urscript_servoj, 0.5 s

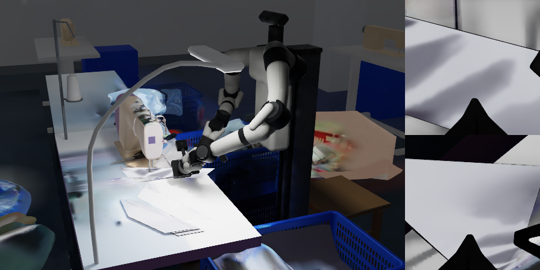R joints 8 48 -54 -138 -104 10 -67, 328 -9 18, 52 13 -84, 47 78 41, 0. L joints -34 43 -62 -88 18 -3 -47, 392 28 17, -7 -77 -63, -100 7 3, 0. Camera 896 1710 819, -31 -89 -34, -94 33 0
servoj([0.1337, 0.8412, -0.9505, -2.4082, -1.8143, 0.1737, -1.1773]) # right
rq_move(255) # right
servoj([-0.5849, 0.7514, -1.0801, -1.5377, 0.3055, -0.0569, -0.8188]) # left
rq_move(255) # left

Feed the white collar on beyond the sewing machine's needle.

servoj([0.1406, 0.8057, -1.0090, -2.3762, -1.8581, 0.2962, -1.1784]) # right
servoj([-0.5704, 0.6975, -1.0390, -1.4677, 0.2785, -0.1045, -0.8485]) # left
